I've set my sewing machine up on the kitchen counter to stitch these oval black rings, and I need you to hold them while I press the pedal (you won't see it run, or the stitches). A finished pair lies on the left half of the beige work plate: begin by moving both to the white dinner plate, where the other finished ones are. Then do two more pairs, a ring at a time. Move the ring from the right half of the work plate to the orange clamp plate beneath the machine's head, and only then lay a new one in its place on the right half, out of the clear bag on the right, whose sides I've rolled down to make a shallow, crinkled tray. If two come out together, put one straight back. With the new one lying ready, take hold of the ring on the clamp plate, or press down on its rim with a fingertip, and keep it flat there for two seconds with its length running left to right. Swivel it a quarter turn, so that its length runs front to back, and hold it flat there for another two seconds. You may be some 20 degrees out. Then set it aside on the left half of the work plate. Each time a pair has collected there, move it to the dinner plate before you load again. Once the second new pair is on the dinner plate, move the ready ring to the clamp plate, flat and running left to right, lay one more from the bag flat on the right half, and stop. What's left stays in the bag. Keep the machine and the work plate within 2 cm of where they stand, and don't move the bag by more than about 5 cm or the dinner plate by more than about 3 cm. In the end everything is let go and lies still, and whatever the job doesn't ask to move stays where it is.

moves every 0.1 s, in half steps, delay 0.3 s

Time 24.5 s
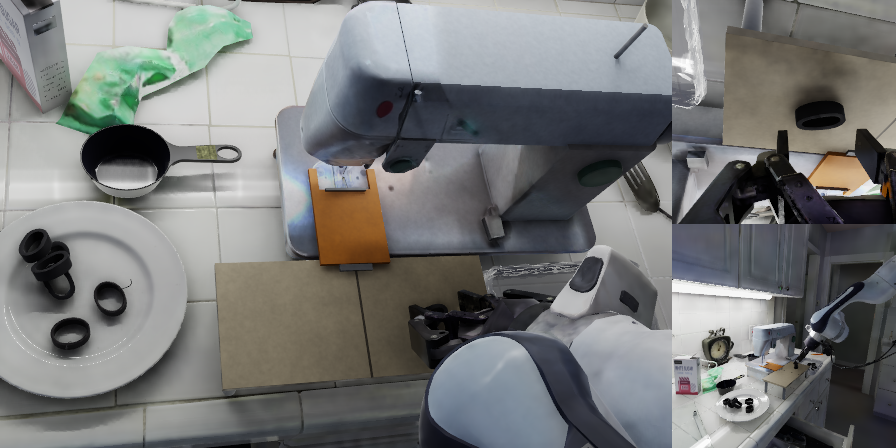C560 R566653309481585550407500464054e572536183

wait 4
R497510500
R496520505
R496526505
R499532504
R501528506
R502522507
R504514508
R504508508
R504504508
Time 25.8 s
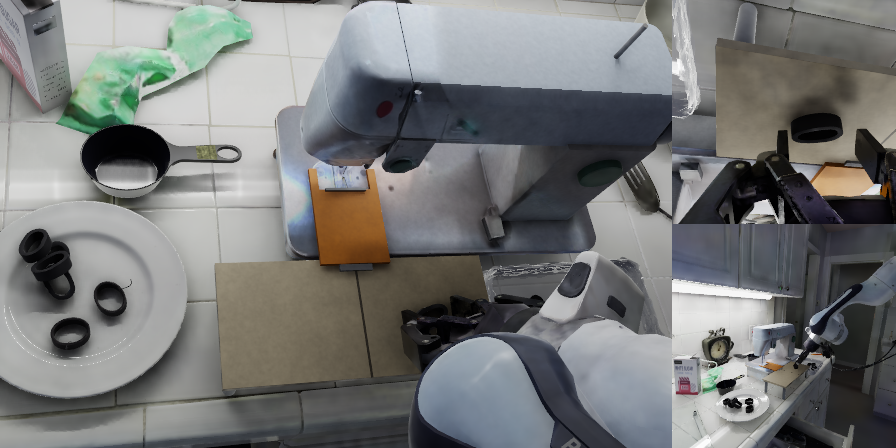C560 R565657308480585549407499464054e572537185

R504504508
R502504507
R502504507
R501504506
hold
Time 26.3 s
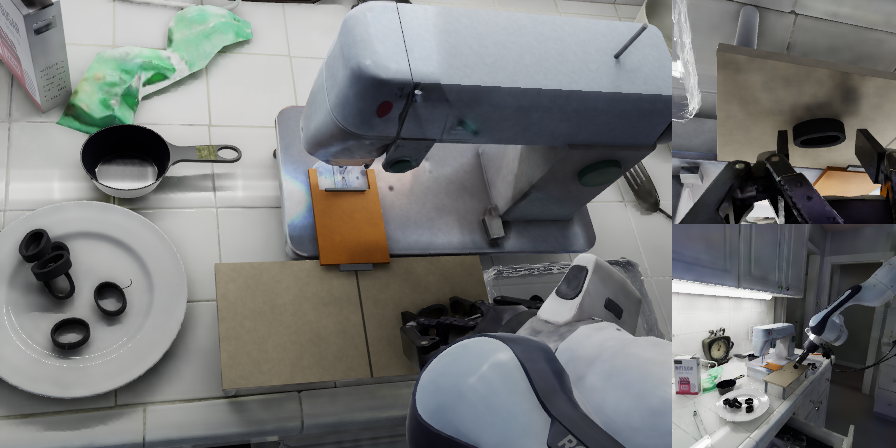C560 R566657308481585549407500464054e572538185

R499500502500500500460
R500500500500500500460
R498498499500500500460
R498500499500500500460
R500500497500500500462
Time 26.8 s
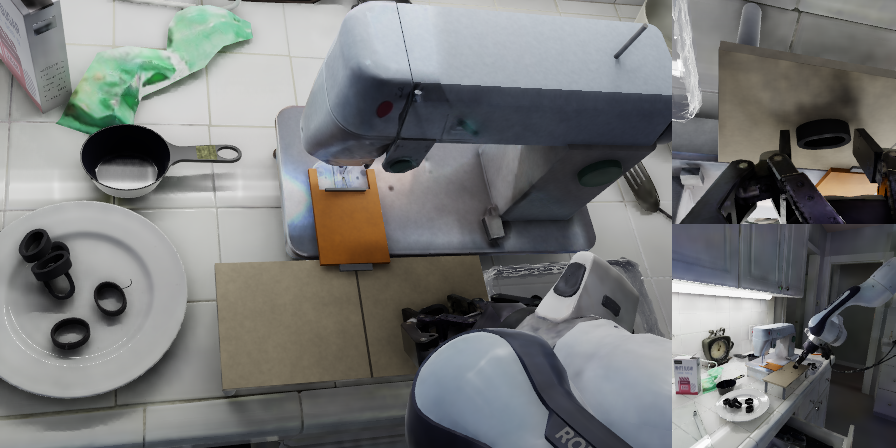C560 R566658309481585549407500464045e573538186

R501500498500500500463
R501500498500500500463
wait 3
R500480497
R500460497
R488450508498506499490
R476448514497512500490
R446462531496524502490
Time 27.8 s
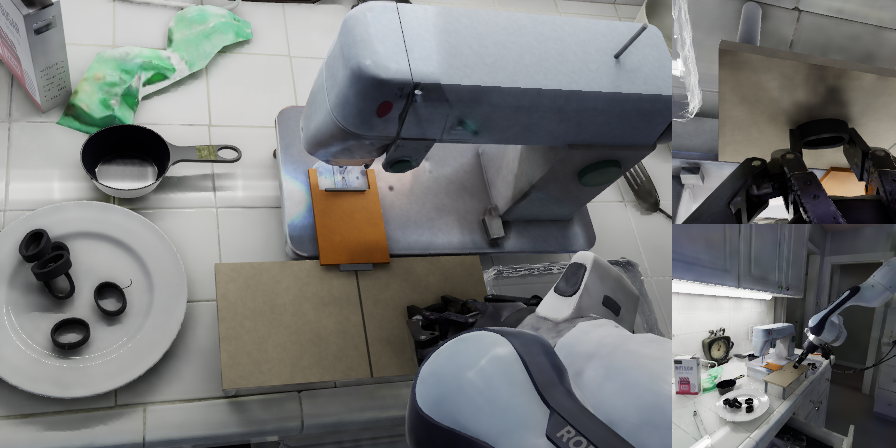C560 R566658310481585550407500464037e572538186

R443478529495524503490
R429488543496534502490
R446496541497530500490
R437504559498538499490
R427512575498544499490
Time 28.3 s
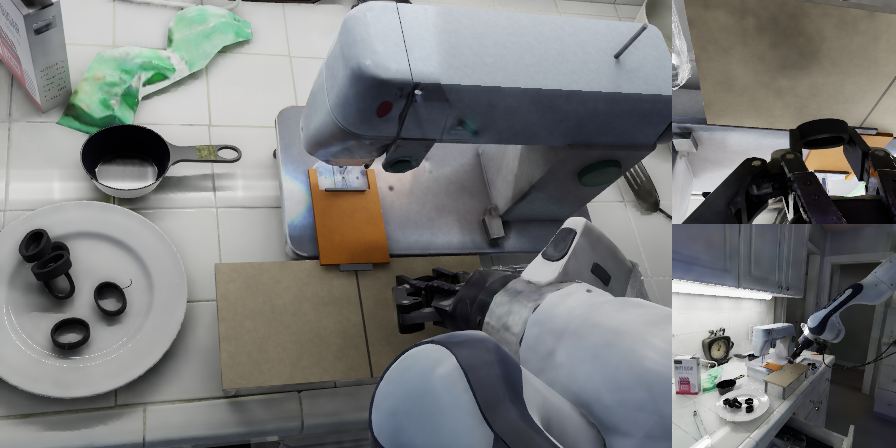C560 R559651315485584552404500472037e568538186

R437520575498540499490
R450526568498532499490
R480530551498520499490
R503526538497514497490
R514518524497510497490
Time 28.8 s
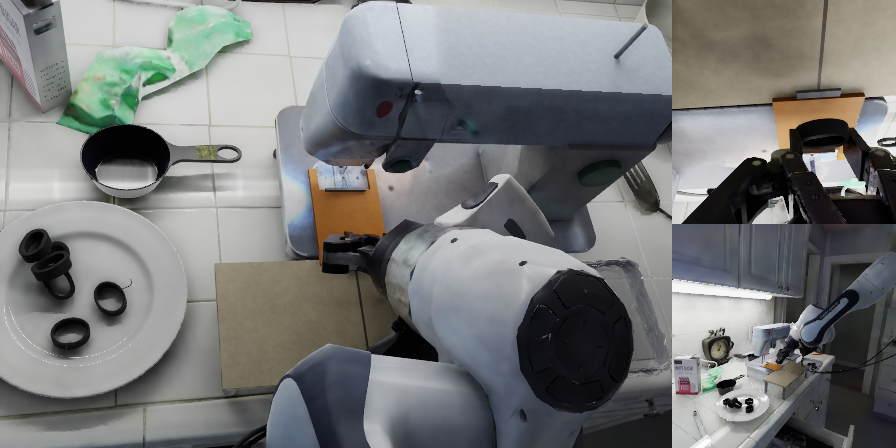C560 R545651324495584553400499492037e556541191

R514510514497506497490
R509506508497506497490
R507502503497504497490
R506502502497504497490
R506502502497504497490
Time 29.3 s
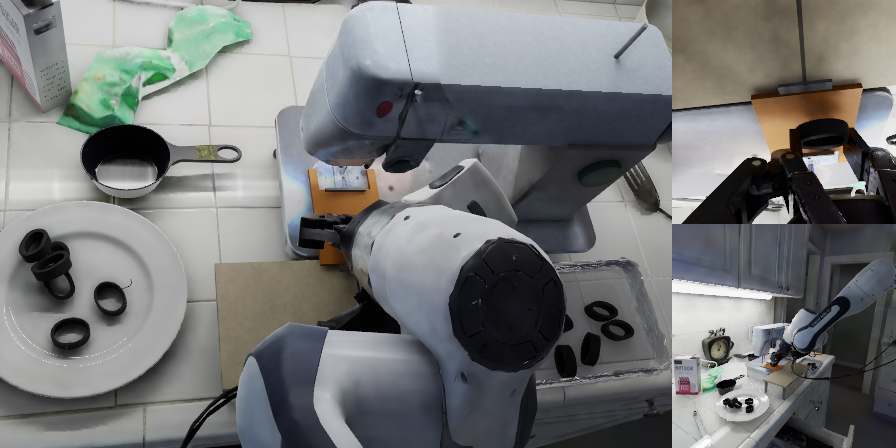C560 R544655329498584554400499497037e552546196

R507502501497504497490
R506504499496504499490
R503506500
R500508500
R497508500
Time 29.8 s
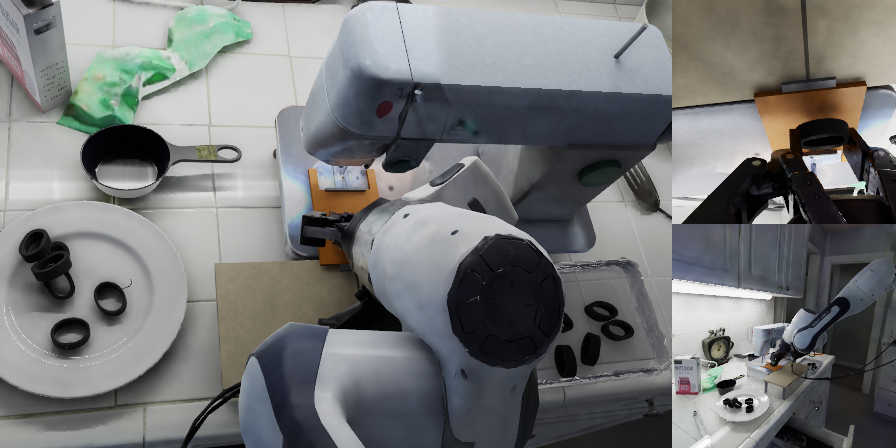C560 R544655330499584554400500498037e552546196

R498510499
R498508499500500500518
R498504499500500500518
R497502500500500500518
R497500500500500500511
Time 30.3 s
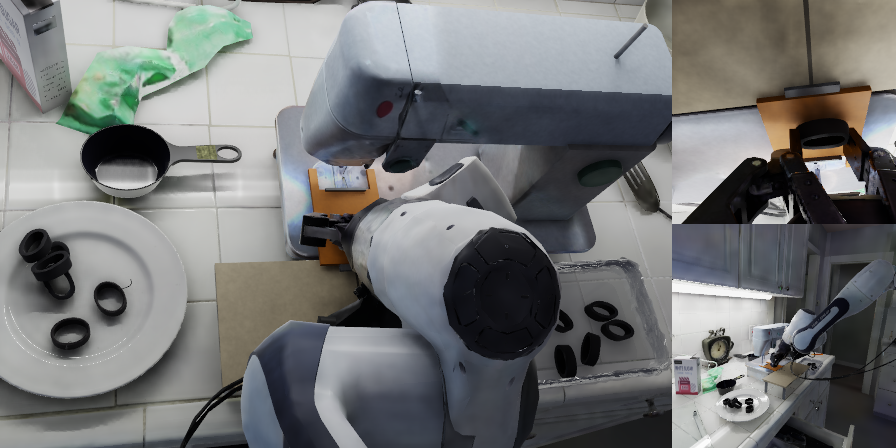C560 R545656330499585552400500499037e551547197

hold
hold
hold
R499480489
R499460479
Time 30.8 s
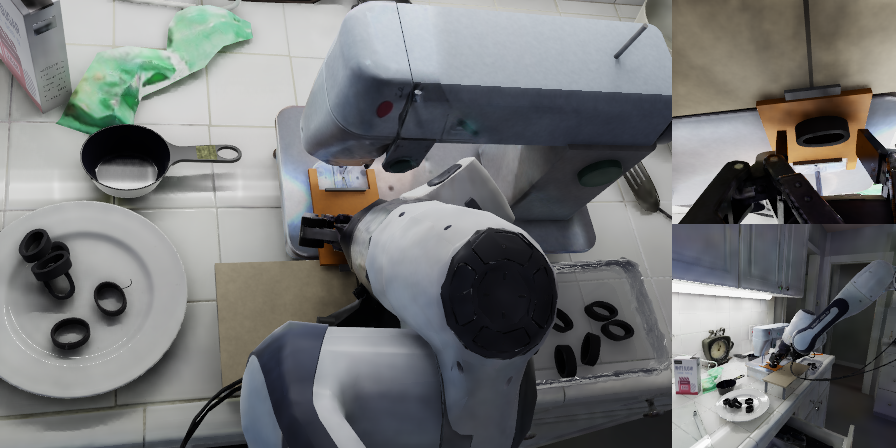C560 R545656330499585552400500499055e551547197

R514458467498500499491
R526460455494498501491
R570472451487496500492
R610482453480492499500
R648486460473486499500
R663486467472484500500
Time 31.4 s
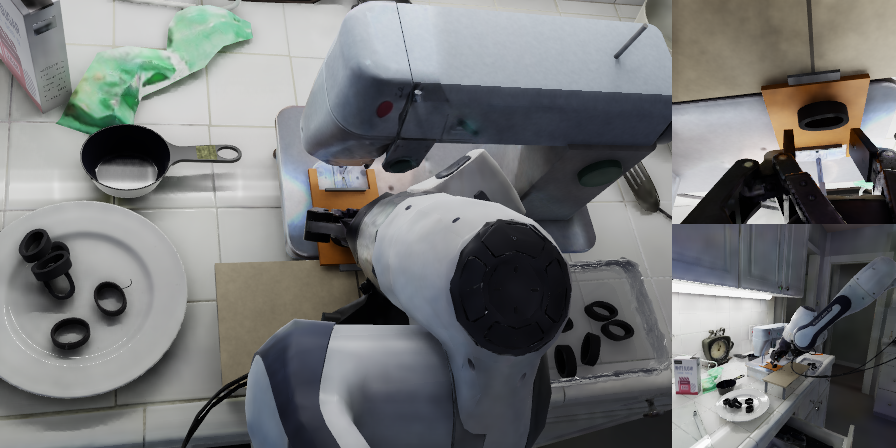C560 R545653329500585553400501500045e551546195

R660484477470482502500
R651484485472480503500
R643486492472478503500
R641490501473478504500
R643498508473480504500
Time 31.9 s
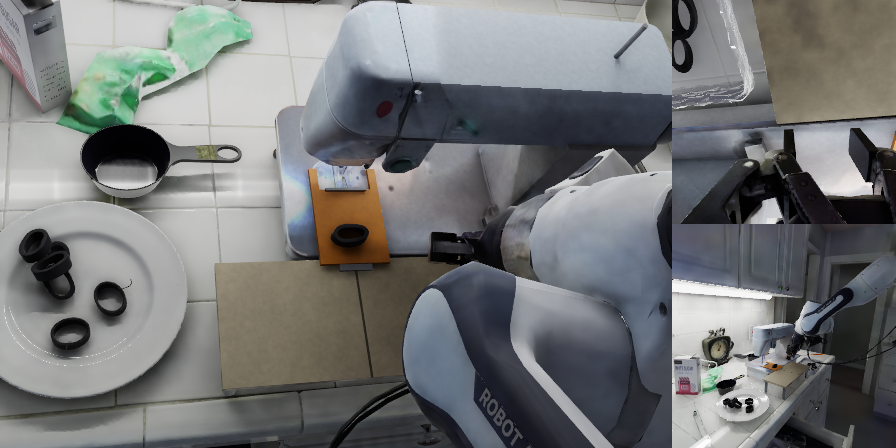C560 R574652323502593538400504497045e562543194

R645502514473480504500
R643524517473480504500
R641544519475480503500
R613576522478480502500
R586598523479480501500
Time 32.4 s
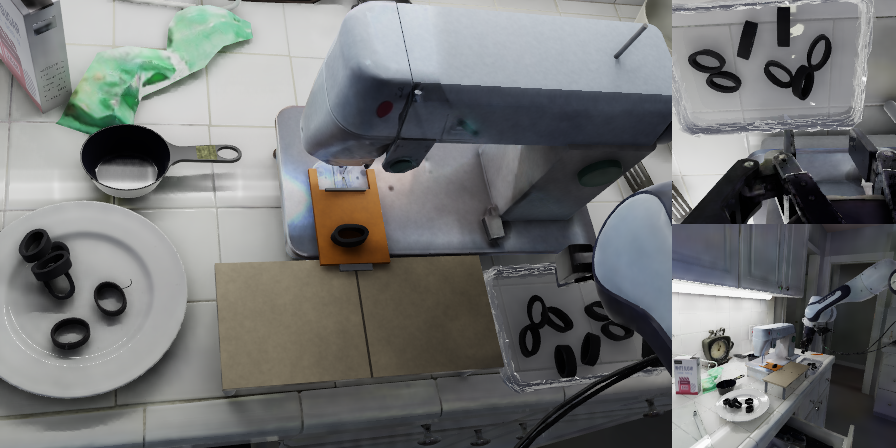C560 R608649319501599516401503488045e574548199

R552592524485484503500
R530578524490486502500
R516550521496488502500
R510526516500490503500
R506508512500490503500
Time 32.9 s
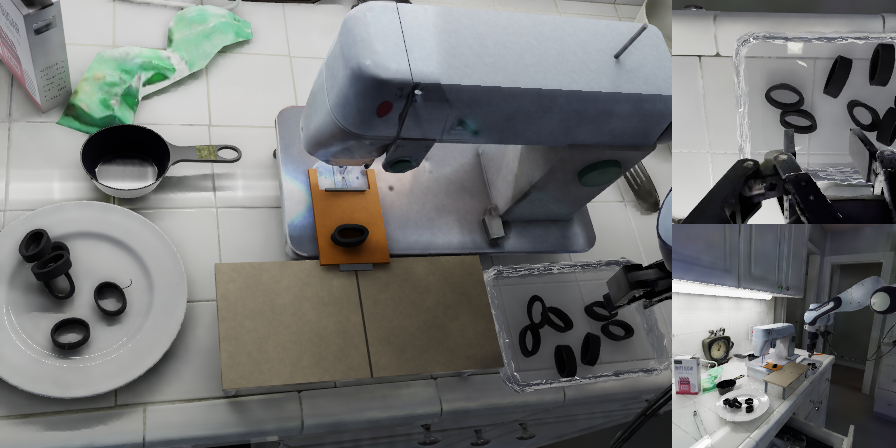C560 R627661318501600502402501481045e582562210

R504498508502492504500
R502496507502492504500
R502496507502492504500
R502498504502492504500
R502500504502492504500
